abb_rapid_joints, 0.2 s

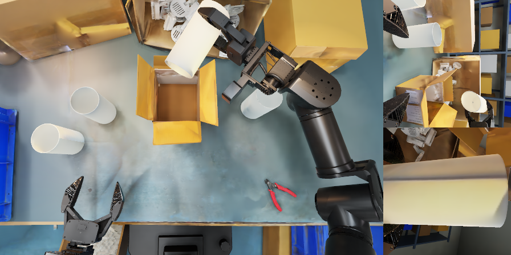R joints -53 -30 41 -67 50 -32 6, 692 -46 321, 65 75 -10, -7 20 98, 87. L joints 72 7 7 -150 9 -4 -6, 278 221 219, 96 -16 -22, -16 -99 2, 92. Camera 308 1 871, 16 -5 -99, 0 -100 5
T_ROB_R: MoveAbsJ [-53.5,-30.5,41.2,-66.8,50.4,-32.2,6.2], vmax, fine, tool0;
T_ROB_R: g_MoveTo 86.7;
T_ROB_L: MoveAbsJ [72.3,6.7,7.0,-149.9,8.9,-3.7,-6.3], vmax, fine, tool0;
T_ROB_L: g_MoveTo 92.4;

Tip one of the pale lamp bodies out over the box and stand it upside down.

T_ROB_R: MoveAbsJ [-54.2,-32.5,42.1,-72.8,57.7,-29.8,3.8], vmax, fine, tool0;
T_ROB_R: g_MoveTo 76.3;
